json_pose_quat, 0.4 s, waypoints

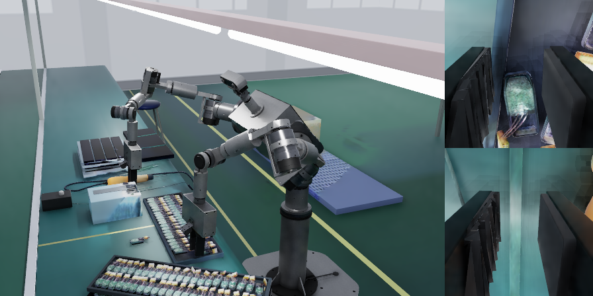R 712 -213 41, 7 2 -100, 3 -100 -2, 21. L 628 381 42, 7 1 -100, 15 -99 0, 26. Base. Camera 1010 1526 820, -36 -87 -34, -93 38 0
{"right": {"position": [0.712, -0.213, 0.041], "rotation": [0.008, -0.999, -0.015, -0.036], "gripper": 0.021}, "left": {"position": [0.628, 0.381, 0.042], "rotation": [0.001, -0.997, -0.074, -0.037], "gripper": 0.026}, "base": [0.000, 0.000, 0.000]}

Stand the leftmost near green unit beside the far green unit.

{"right": {"position": [0.711, -0.210, 0.013], "rotation": [0.009, -0.999, -0.013, -0.036], "gripper": 0.020}, "left": {"position": [0.623, 0.379, 0.028], "rotation": [0.002, -0.992, -0.122, -0.036], "gripper": 0.025}}
